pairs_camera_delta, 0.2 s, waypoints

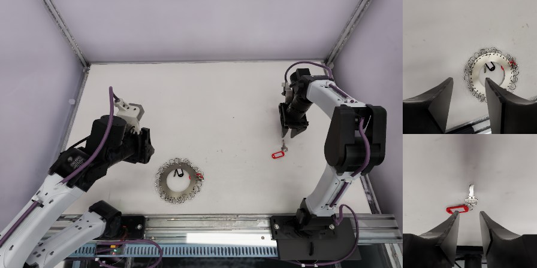R 320 -3 899, -2 43 90, 100 1 1, 30. L -174 42 739, 32 -25 91, 94 18 -29, 46. Camera 848, -1 -49 -87

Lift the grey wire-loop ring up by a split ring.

R: position x=-18 y=+5 z=-26 rotation rx=+7.6 ry=-2.7 rz=-3.1 grip=+41 | L: position x=+5 y=+7 z=+8 rotation rx=-6.7 ry=-0.8 rz=+7.4 grip=-1
